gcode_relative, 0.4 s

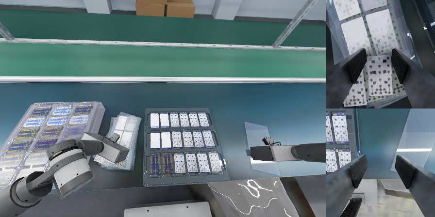R 397 -332 115, 25 -1 -97, -1 -100 0, 48. L 476 243 31, 32 -17 -93, -46 -89 0, 43. Camera 284 90 620, 55 -9 -83, -6 -100 7

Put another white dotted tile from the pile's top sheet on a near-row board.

T1 G91 G1 X0.0 Y0.0 Z0.0 A0.0 B0.0 C0.0 S48.6
T2 G91 G1 X-0.3 Y-0.1 Z5.2 A0.0 B-0.2 C0.0 S38.5
